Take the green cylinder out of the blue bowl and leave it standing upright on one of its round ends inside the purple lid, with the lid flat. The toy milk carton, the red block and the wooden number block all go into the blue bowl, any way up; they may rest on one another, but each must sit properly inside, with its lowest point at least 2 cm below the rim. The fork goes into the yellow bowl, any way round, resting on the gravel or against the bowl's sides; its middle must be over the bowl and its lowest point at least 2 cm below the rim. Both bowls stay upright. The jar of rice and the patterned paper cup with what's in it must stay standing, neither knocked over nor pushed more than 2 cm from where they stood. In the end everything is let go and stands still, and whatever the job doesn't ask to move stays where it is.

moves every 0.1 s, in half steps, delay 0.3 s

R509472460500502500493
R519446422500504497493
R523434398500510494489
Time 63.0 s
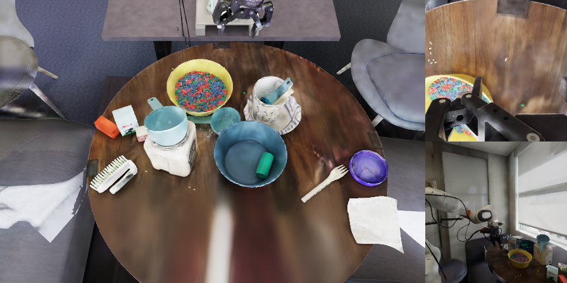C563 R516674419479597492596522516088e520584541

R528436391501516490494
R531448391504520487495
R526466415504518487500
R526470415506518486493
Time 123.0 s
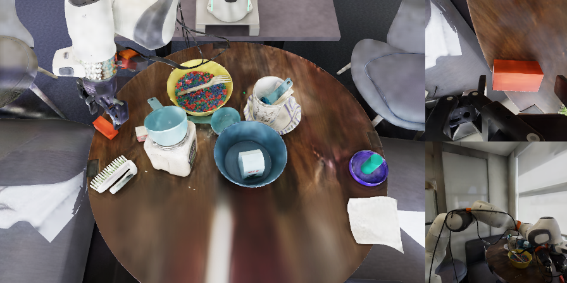C563 R431691364485597479582500442079e495604481

R490538493501512501500
R490530493500508503500
R492518494500508503500
R492506497500506503492
R493498499500506503492
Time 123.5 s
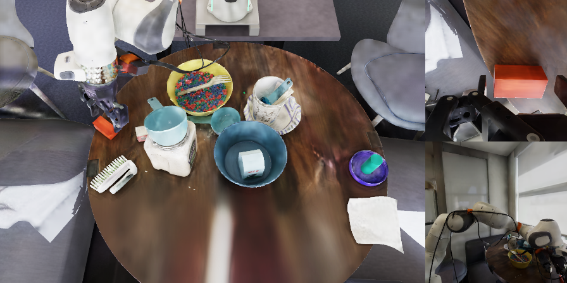C563 R430696363486597480580500440079e494605480

R493496499500506503488
R494498500500506503494
R496500501
R496502501
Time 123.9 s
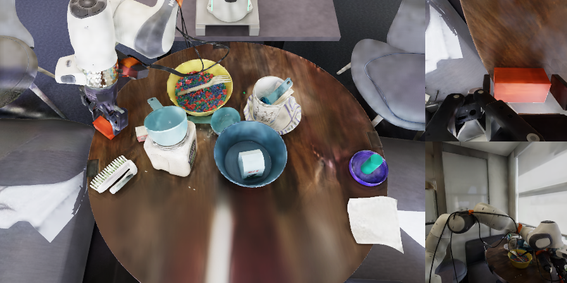C563 R430697363485597480580499440069e494606480

R496502501
hold
hold
hold
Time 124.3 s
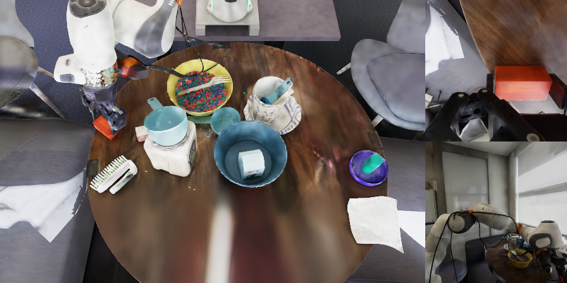C563 R430697363485597480578499438064e494606480

hold
hold
R499500501500500500460
R500500500500500500460
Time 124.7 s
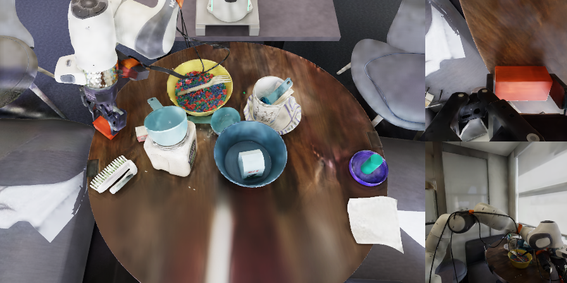C563 R429697363484597480578500438064e494606479

R501500501500500500460
R501502501500500500460
R511456511500500500460
R520412523500500500460
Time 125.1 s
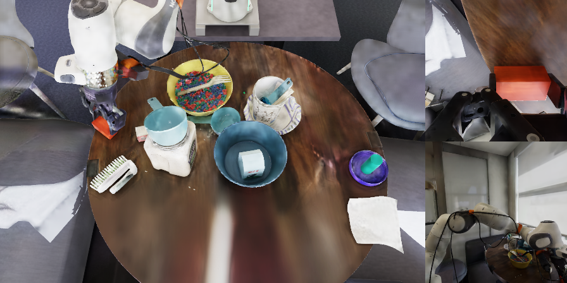C563 R429697363484597480578501438059e494606479

R536372537
R551346554
R566340564
R577348573
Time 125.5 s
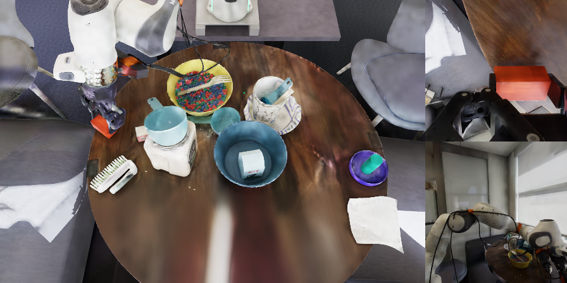C563 R430690363483596479578501438059e496603482

R590366574507492496490
R600380573509484494490
R617398565510476493490
R631412553511472494490
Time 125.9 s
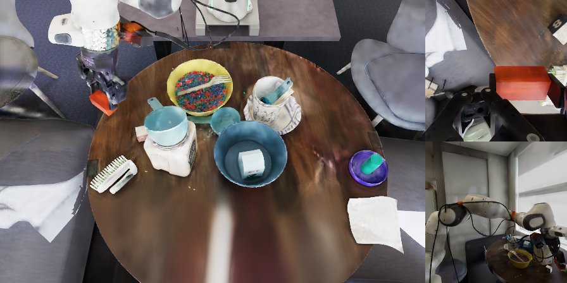C563 R438666368482596479579501438059e501596491

R633442538510470496490
R627468524510472496490
R617488516509472497490
R582500518509478497490
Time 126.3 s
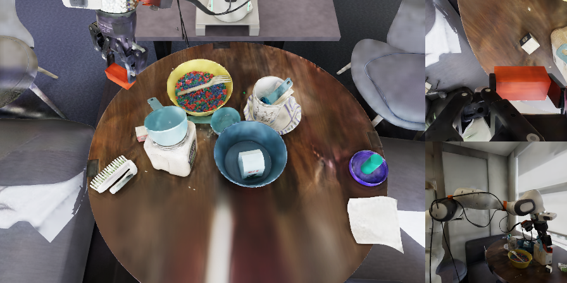C563 R454651373486597480584501446059e506591498

R576508512509480497490
R579512506509478497490
R591514501509476497490
R576512503507480499490
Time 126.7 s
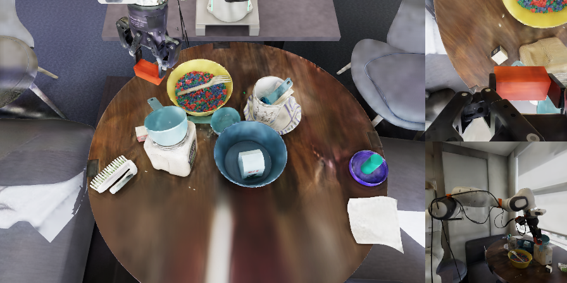C563 R468650371489598481588501453059e509590500

R578518496507480499490
R578524491509478497490
R585530484509478497490
R567524488509480497490
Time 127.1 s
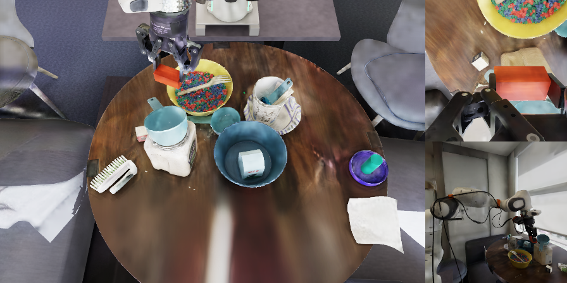C563 R479652369491598482592501460059e510590499

R568526481506480497490
R568524475506478497490
R578526468506476497490
R564520471506480497490
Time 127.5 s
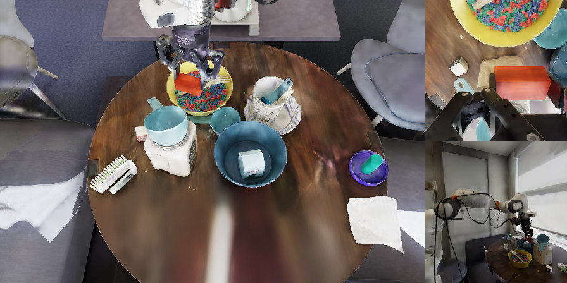C563 R490656367493598484594501467059e512591497

R567522465506482497490
R568524461504482499490
R575526457506480497490
R561520465504482499490
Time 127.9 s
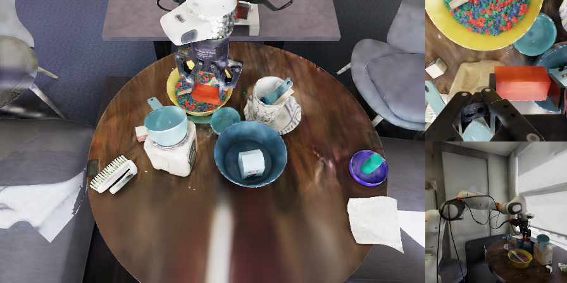C563 R500661363495599485597501474059e513593493

R561522462504486499490
R564522459504490499490
R572526454501494499490
R558520462
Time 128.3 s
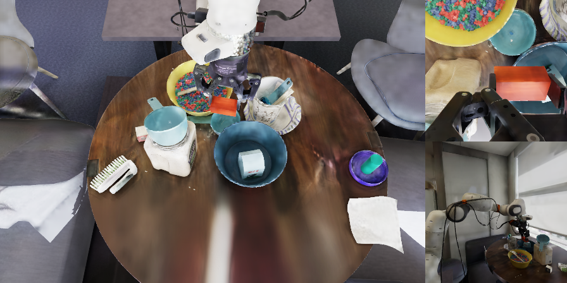C563 R509665357496599486598501480059e515596487

R555532462
R550542459
R551552452
R540568461
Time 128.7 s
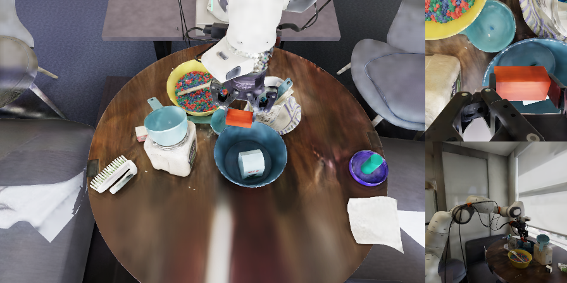C563 R518670352497599487598501482059e516599482

R526572469
R513568479
R506544489
R504532496
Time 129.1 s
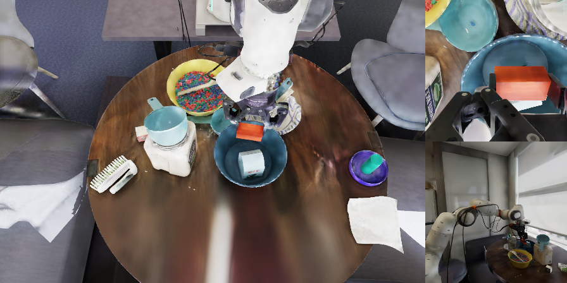C563 R523680347496599487598501482059e518604477

R503526500
R503524503
R503524503
R501524504
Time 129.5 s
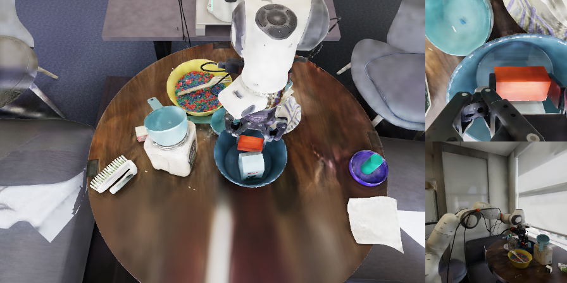C563 R524687345497599487598501482059e518606474

R501520504
R501520504
R501518504
R501516504
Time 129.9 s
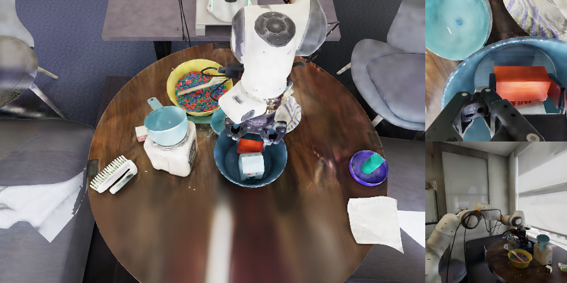C563 R524691345497599487598501482059e518607473

R500510506
R500504506
R500500506
R500498506
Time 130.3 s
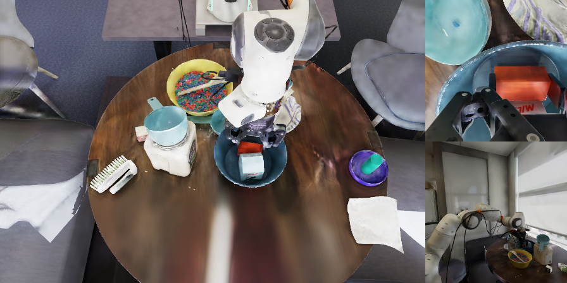C563 R524694344497599487598501482059e518608472

R500498506
R500498506
R500498506
R501498507
R504498507
R504496507
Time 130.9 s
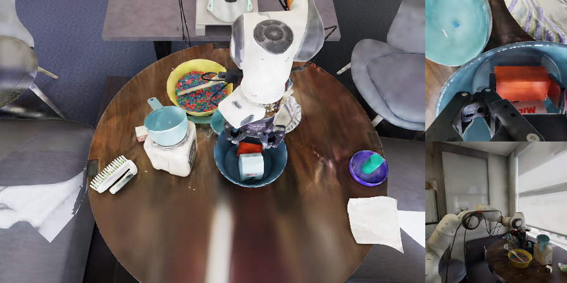C563 R524694344497599487598501482059e518608472

R503494506
R501494507
R500496506
R499498504
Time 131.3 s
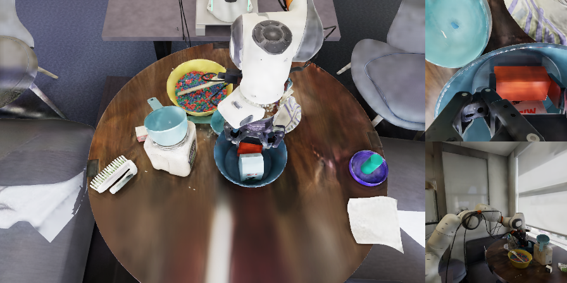C563 R524694345497599487598500482059e517608472

hold
hold
hold
hold
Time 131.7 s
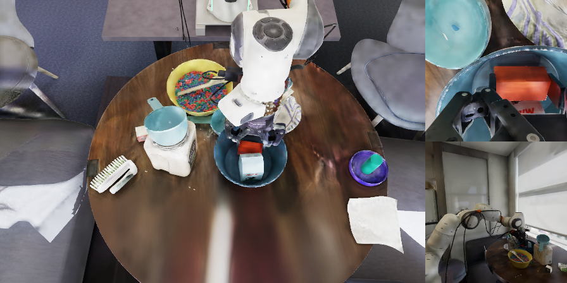C563 R524693345497599487598500482059e517607473

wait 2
R500500497500500500514
R500500497500500500510
R500500497500500500510
hold
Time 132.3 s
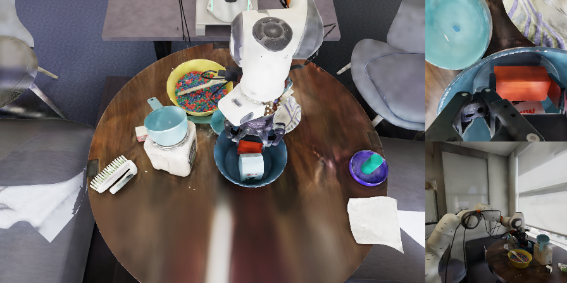C563 R524694346497599487598500482059e517607473

R489458508
R474416520
R447390541
R426378562
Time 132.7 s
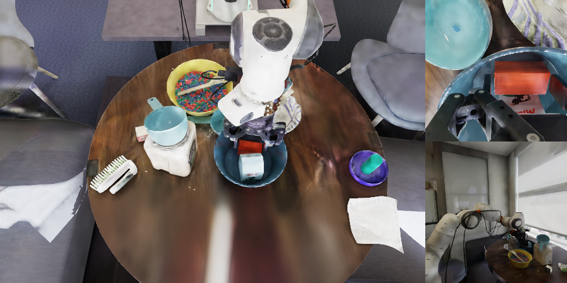C563 R524693345497599486598500482069e517606474

R422398572
R426426576506498497500
R434450576506498494500
R463476559506498494500
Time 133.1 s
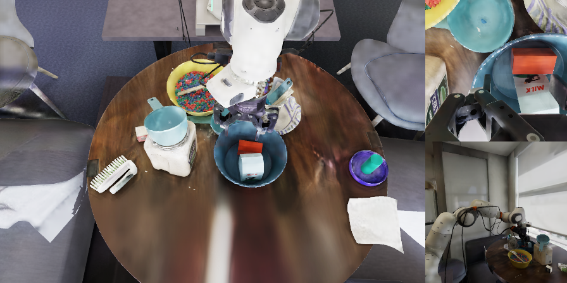C563 R514677349495599484598502482069e515601480

R461482558504500493494
R459482560504500493494
R446478565504500493500
R459480555504500493500
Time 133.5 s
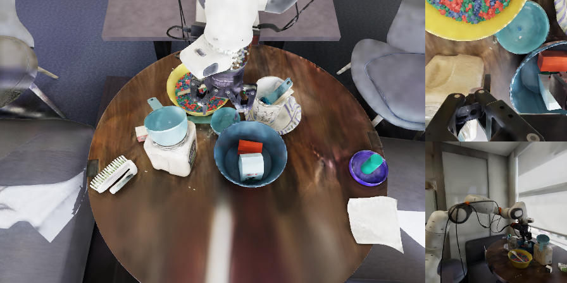C563 R504670357494599485598503482067e513596487

R454482559500496492500
R451486562494492491500
R443486567492488491500
R457490553490492493500
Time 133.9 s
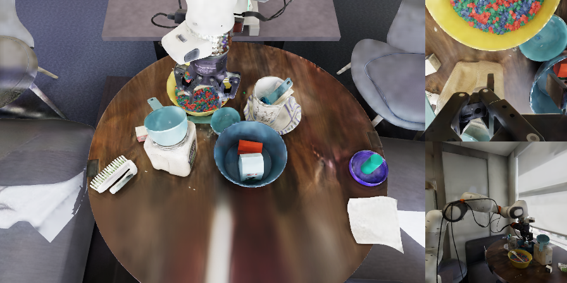C563 R495667363494599486598504483063e511593493

R454494553484488493500
R453502552479484493500
R442506558476478493500
R456506549482484493500
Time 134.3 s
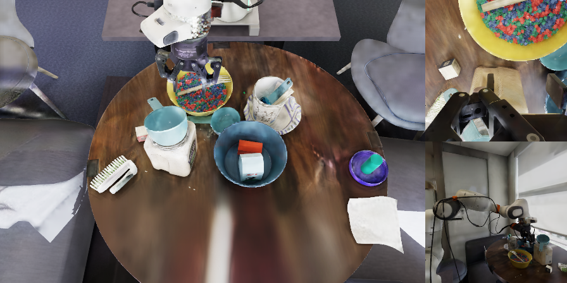C563 R485665370495598482599502487063e511589501

R450512543479484493494
R449520534476482493494
R439528532473478493500
R428540515472478494500
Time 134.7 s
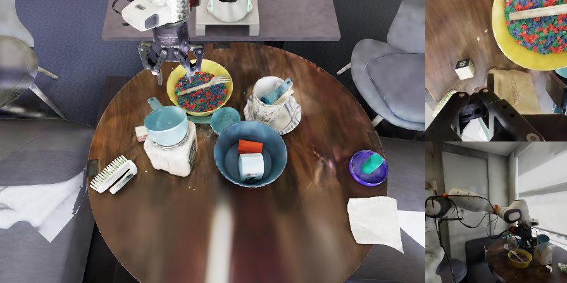C563 R476666377498596473600501497062e510587508

R426544497470478496500
R429548477470478496500
R440552453470476496500
R445558433470476496500
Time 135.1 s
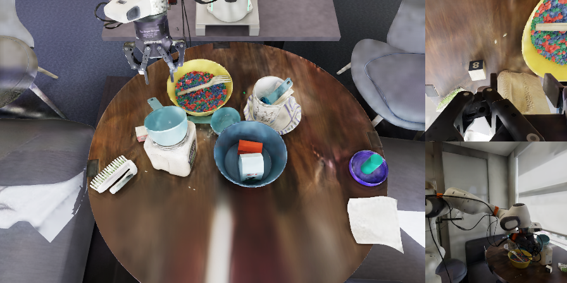C563 R466671380504592461600499508057e509586511

R452558423472478497500
R461544429479484498500
R471536430486492500500
R482530433490496499500
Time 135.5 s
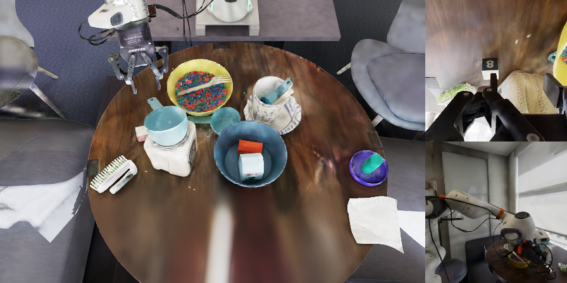C563 R457680375512585449598500522057e506588506

R491524436492498497500
R492522441493500496500
R492520446494502497500
R490518450494502497500
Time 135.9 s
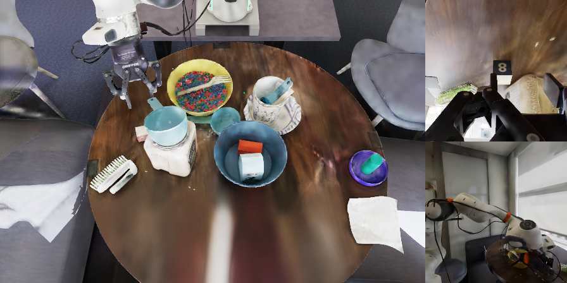C563 R455685371513584447597501525057e503591500

R492516455494502497500
R492514458494502497500
R492512458494502497500
R493512459494502497500
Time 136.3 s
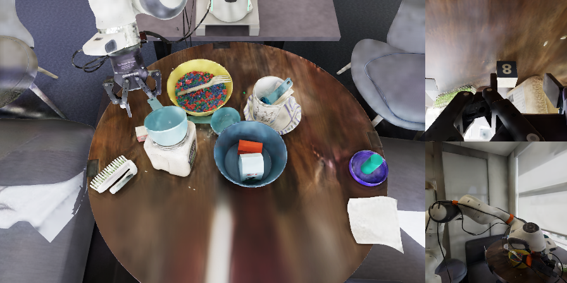C563 R455688367513584447597501525057e502593496

R493508462493500499500
R495504466493500499500
R496502470494502497500
R496500473494502497500
